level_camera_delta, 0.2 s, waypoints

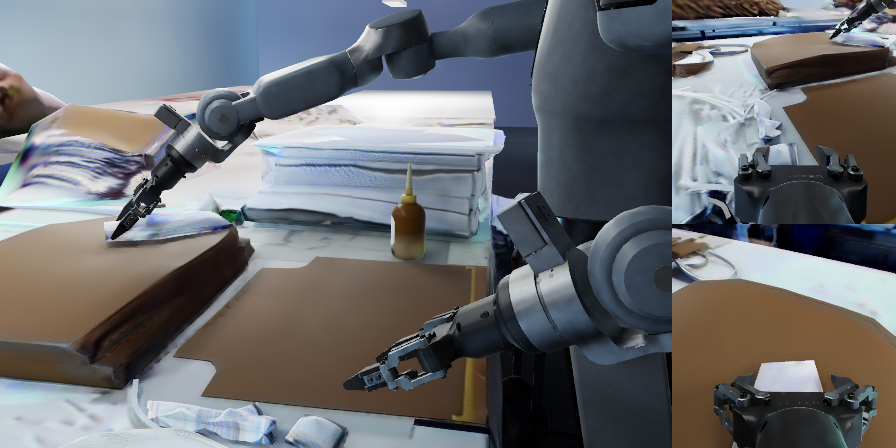R -407 309 1140, -68 71 -18, -25 0 97, 103. L 30 312 604, -71 53 46, 54 0 84, 65. Camera 398, 0 25 97, 100 1 0

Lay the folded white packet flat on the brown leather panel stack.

R504490500500500500501 L500500500500500500501
